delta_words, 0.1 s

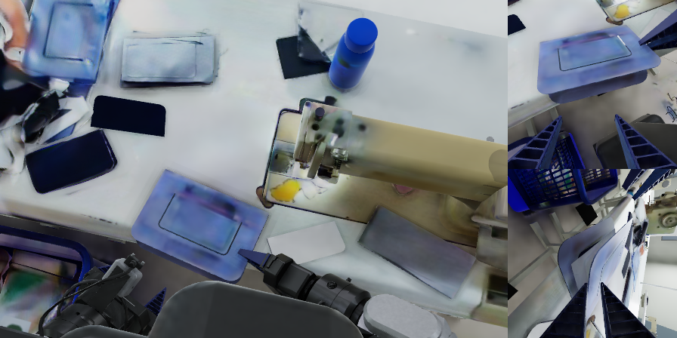R -15 1092 89, -77 51 38, -39 -85 35, 19. L -180 1067 50, 41 74 54, 79 0 -61, 70. Camera 1134, 0 98 22, 100 0 0

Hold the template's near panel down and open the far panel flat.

R left 2 up 4 away 2 open 25 L right 6 down 11 away 5 tipaway 2 tipright 1 close 38
